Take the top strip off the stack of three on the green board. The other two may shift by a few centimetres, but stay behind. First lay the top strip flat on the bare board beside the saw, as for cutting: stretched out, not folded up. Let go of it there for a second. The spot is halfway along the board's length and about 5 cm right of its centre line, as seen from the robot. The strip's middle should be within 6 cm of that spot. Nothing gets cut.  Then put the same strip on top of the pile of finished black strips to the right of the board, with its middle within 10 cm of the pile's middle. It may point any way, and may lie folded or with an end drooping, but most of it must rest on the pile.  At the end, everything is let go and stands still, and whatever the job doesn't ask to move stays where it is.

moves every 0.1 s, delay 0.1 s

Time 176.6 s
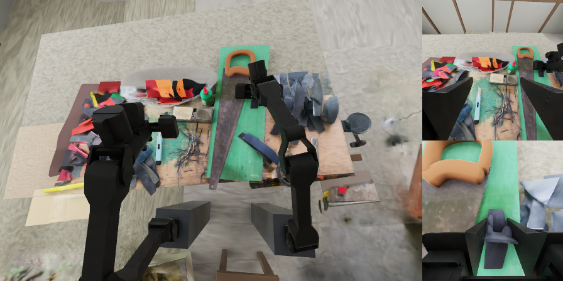C573 R530696356505586551600499492035 L442630303502563578600498500085

R502498508503500500500
R501499507502500500500
R500499505502500500518
R501499501501500500518
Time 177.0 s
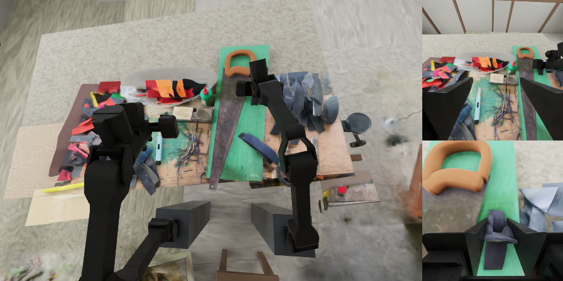C573 R531696359505584555600500492039 L442630303502563578600498500085

R500499500500500500510
hold
hold
hold
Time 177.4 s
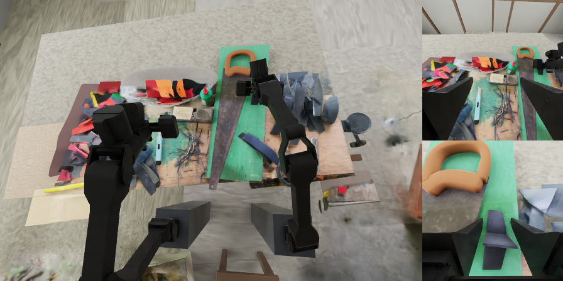C573 R531696359505584555600499492051 L442630303502563578600498500085

hold
hold
R499492495498500500500
R498485490496500500500
R498486489496500500500
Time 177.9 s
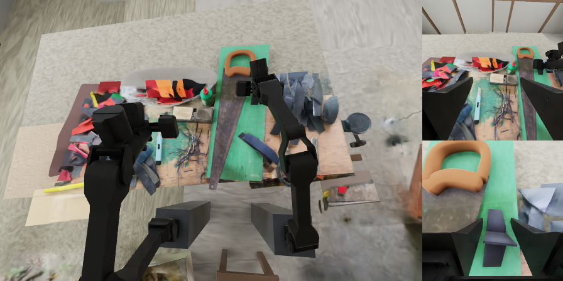C573 R531694358505585553600499492051 L442630303502563578600498500085

R499492491497500501500
R499496492497500501500
R499497492
R499497493498501500500
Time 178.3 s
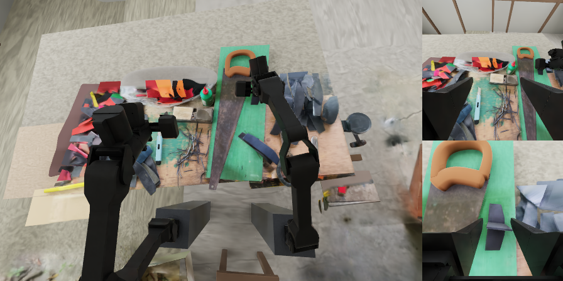C573 R531691354504587549600499493051 L442630303502563578600498500085

R499497494
R499496495498500500500
R500498495
R499498495498500500500
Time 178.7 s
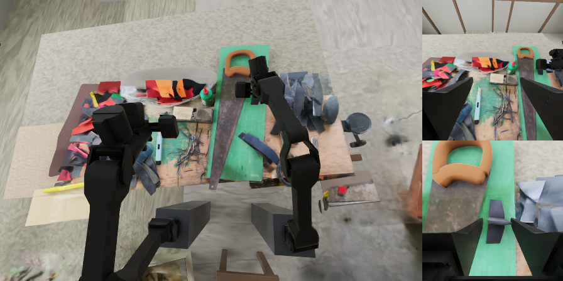C573 R530690352505588547600499492051 L442630303502563578600498500085

R499499496
R500497496498500501500
R498497496
R499498495
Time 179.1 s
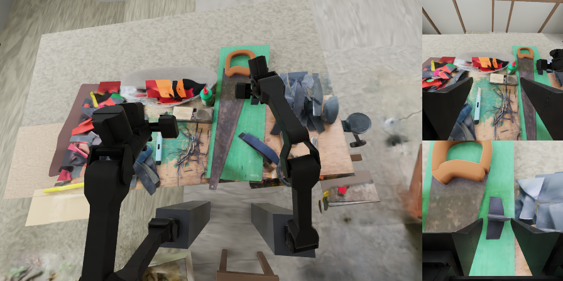C573 R530690350504589545600499492051 L442630303502563578600498500085

R500499496499501500500
R500497496498500500500
R499497496
R499498496499500500500
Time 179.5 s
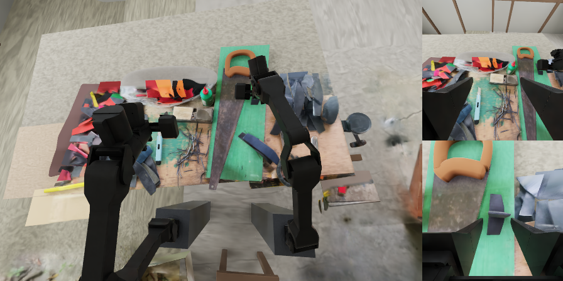C573 R530689348504590543600499492051 L442630303502563578600498500085

R500498497
R499498498
hold
hold
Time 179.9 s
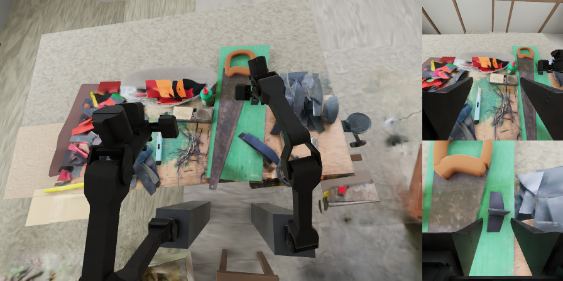C573 R529689347504591542600499492051 L442630303502563578600498500085

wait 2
R500502499499501500500
R500504499
R500503500499502500500
R500505499
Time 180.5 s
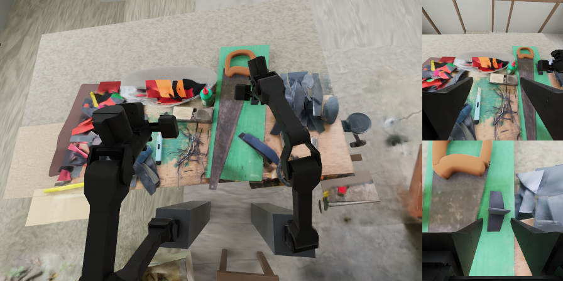C573 R529689347504591541600499491051 L442630303502563578600498500085

R499503500
R499504499499501500500
R500502500
R499505499499502500500
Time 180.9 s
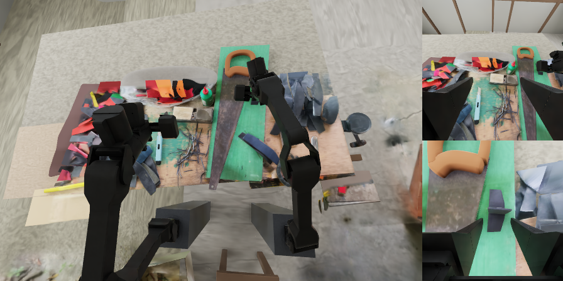C573 R529690347505592540599499489051 L442630303502563578600498500085

R500505499
R500503500
R500504500499501500500
R499503500499502500500
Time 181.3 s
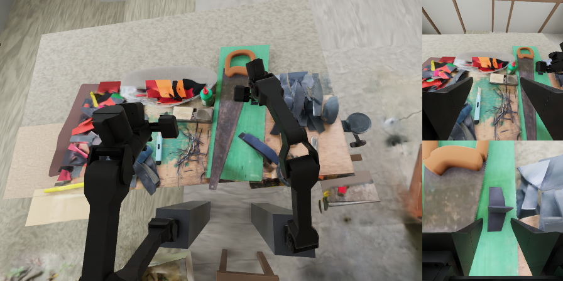C573 R529692346506592539599499488051 L442630303502563578600498500085

R499505499
R501505500499502500500
R500504500
R500503501
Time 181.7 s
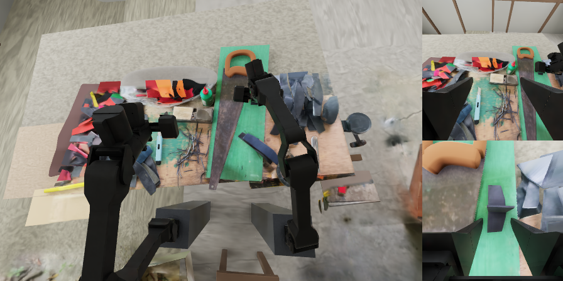C573 R529694346507592538599499485051 L442630303502563578600498500085

R500504500500501500500
R500505500499502500500
R499506499
R500502500
